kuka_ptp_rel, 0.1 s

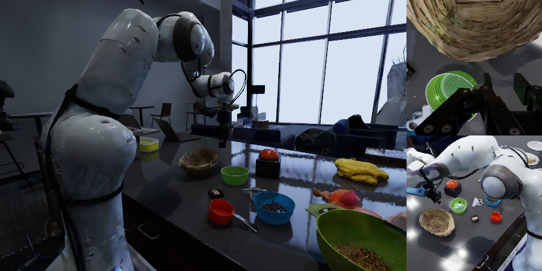R joints 1 31 13 -87 -10 103 89, 621 108 124, -24 -9 -97, 93 28 -25, 35. Camera -133 -422 370, 74 64 -21, 65 -76 -2

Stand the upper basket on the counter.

PTP_REL {A1 1.27, A2 1.08, A3 0.16, A4 2.26, A5 -0.20, A6 -1.38, A7 0.64}
GRIP(34.4)
